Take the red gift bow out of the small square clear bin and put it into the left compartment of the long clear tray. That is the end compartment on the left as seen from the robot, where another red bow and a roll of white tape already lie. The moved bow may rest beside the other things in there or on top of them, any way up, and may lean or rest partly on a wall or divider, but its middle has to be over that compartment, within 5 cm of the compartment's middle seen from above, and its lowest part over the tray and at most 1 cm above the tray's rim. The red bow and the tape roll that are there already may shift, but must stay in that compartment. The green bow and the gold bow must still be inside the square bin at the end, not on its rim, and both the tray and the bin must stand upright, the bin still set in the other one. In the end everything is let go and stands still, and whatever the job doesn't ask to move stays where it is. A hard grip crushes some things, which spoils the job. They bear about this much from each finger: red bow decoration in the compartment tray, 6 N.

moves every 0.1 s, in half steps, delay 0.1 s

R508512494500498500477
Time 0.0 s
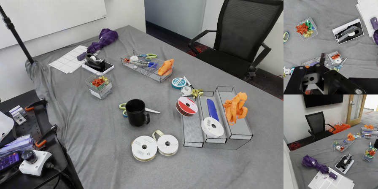C543 R391533448513598513456494590088e312476342

R516524487498496500477
R537552473498492502479
R555574462496486502489
R576602447494480502500
R588622435492474502500
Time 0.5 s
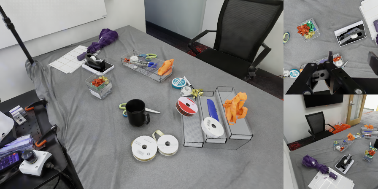C543 R396542444510599511452495588065e314475343

R594634429492470504500
R596640427490466504500
R594642429490464504500
R592644433488464504500
R586646437488464504500
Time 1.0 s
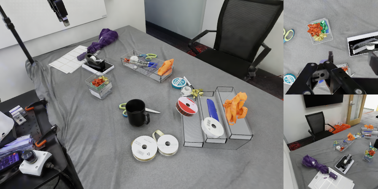C543 R413568430505600507436497577065e325473348

R584648441488464504500
R576644449490468504500
R570638452492470504500
R557624462494476502500
R549612468494480500500
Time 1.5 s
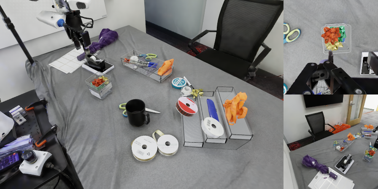C543 R426595421500600502423499564065e341472358

R539590477496486498500
R531576483498492498500
R522552487498494498500
R516536489
R514516490
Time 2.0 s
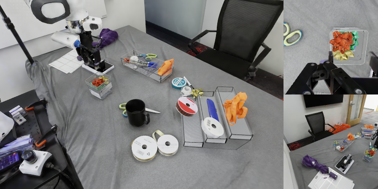C543 R430610418499600500421499561065e352474365

R512504492
R512498492
R512496492
R512496492
R512496492
R510496492
R506496494
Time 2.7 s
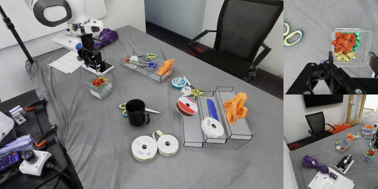C543 R431610417500600500420500560065e353474366

R502498498
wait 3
R500514502
R500532502
R502554502
R500574502500498500500
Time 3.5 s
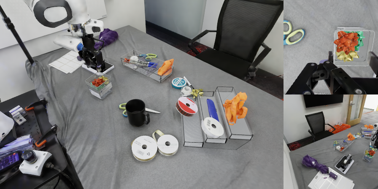C543 R432612417501600500420501559065e355475367

R500586502
R500590502
R498576502
R496562504
R494542508
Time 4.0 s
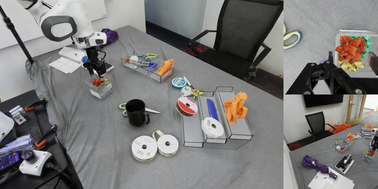C543 R432626417501600500419501559065e362478372

R490530512
R481520519
R473516525
R469512527
R465510527
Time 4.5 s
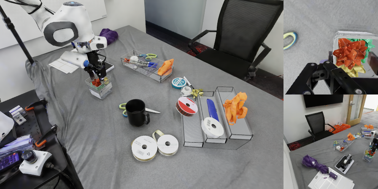C543 R431629419501600500418501557065e365479375

R467510523
R469508517
R476508511
R482506507
R490502502
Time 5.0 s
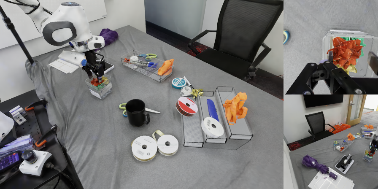C543 R428629422501600500418501557065e364479375

R498500496
R500500494
R502500494
R502502494
R500506496
R498512498
R498518500
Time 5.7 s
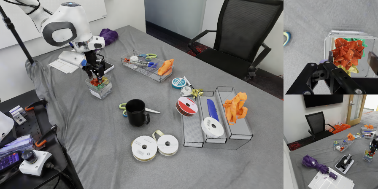C543 R428629421501600500418501558065e365480376

R498522500
R496526498
R496526498
R498524500
R498518500
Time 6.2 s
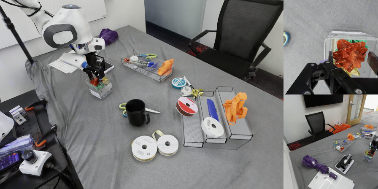C543 R428632421501600500418501558065e366480376

R498512500
R498508500
R500508500
R500508500
R500506502
R498506502
R500504504
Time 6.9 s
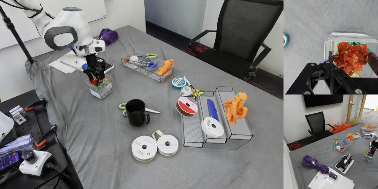C543 R428633420501600500418501558065e367481377

hold
hold
hold
R500498504
hold
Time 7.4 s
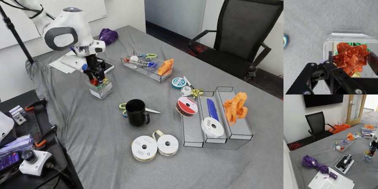C543 R428634420501600500419501559065e367481377

hold
hold
hold
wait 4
R498500498500498502460
R498500498500498502460
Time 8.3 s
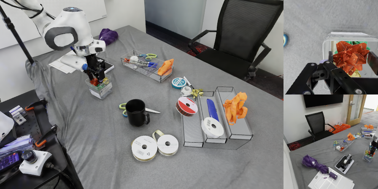C543 R428634421501600500419501559062e367481377

R498500498500498502460
R500500498500498500460
R500500496500498500460
R500500496500498500460
R500500496500498500460
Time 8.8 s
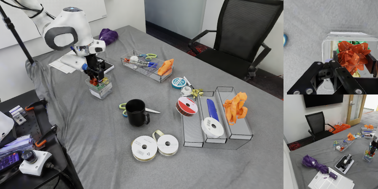C543 R428634421501600500419500559050e367481377

hold
hold
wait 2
R498480500
R498462500
R502418504
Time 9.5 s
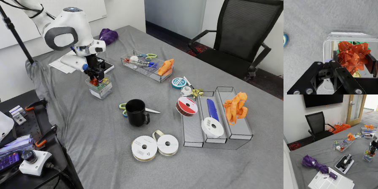C543 R428633421500600500419500558050e366480376

R508378508
R543372541502502496490
R574382575506504494490
R603426603508508492490
R622470624508512492490
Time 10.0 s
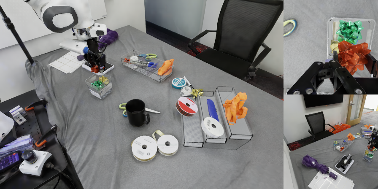C543 R437613429503600503419501558050e362478374

R634506635508514492490
R641530643508514494490
R645538647510514494490
R649536651510514494490
R645532649510514494490
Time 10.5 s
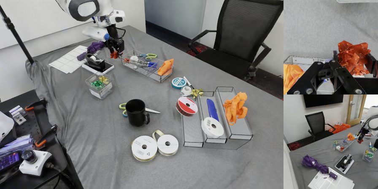C543 R460613452509599511422501563050e374488383

R643528647508514494490
R630524634506512494490
R620522624506510494490
R601520605504508496490
R585518589502508496490
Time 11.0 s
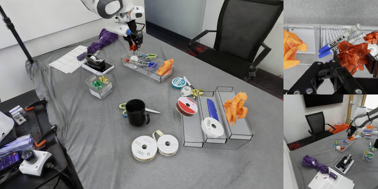C543 R481616473513598516425499566050e387504394

R566514568500506498490
R550512554498506498490
R533508539
R521506527
R511506518
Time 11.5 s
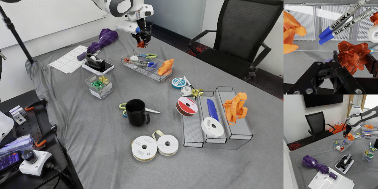C543 R489617481513598517426499567050e393516399

R508504512
R504504510
R504504506
R504504502
R504502496
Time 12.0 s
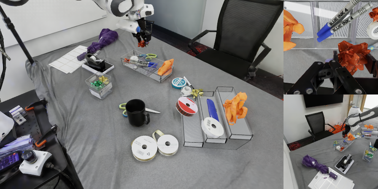C543 R490618484513598516427499568049e393518401

R504502494
R504500494
R502498496
hold
hold
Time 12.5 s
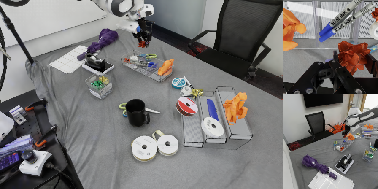C543 R490618483515598515427501569049e393519402

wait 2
R486506512
R475510523
R450524548
R432538570
R425560578
R429576576
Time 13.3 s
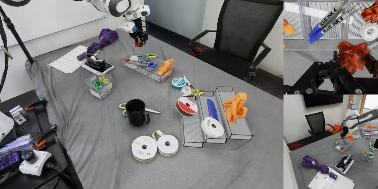C543 R481622492513598514427500568049e391521405

R452590556
R473598537504498496490
R493592520
R506584510
R512568508
